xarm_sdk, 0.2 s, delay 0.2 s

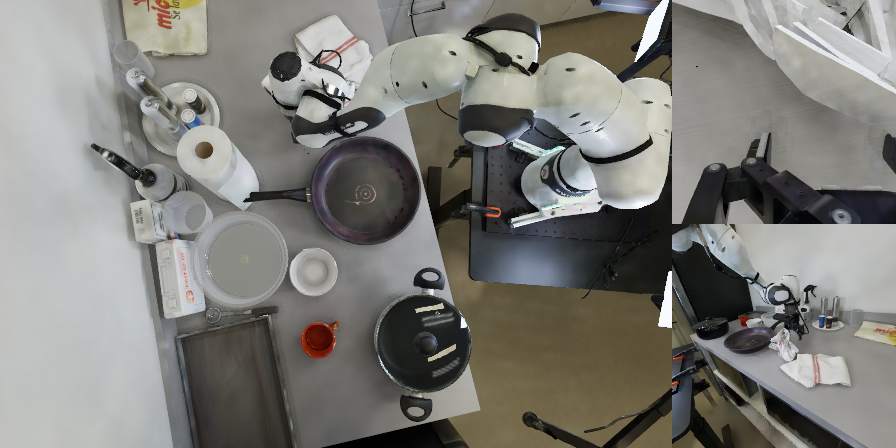R 697 -134 25, 0 0 -100, -8 100 0, 88. Camera 554 298 1185, 1 -13 -99, -100 -8 0
arm.set_servo_cartesian([696.6, -134.3, 24.8, -179.8, 0.0, -175.3])
arm.set_gripper_position(850)

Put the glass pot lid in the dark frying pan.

arm.set_servo_cartesian([693.2, -133.3, 142.2, -179.8, -0.3, -175.3])
arm.set_gripper_position(849)
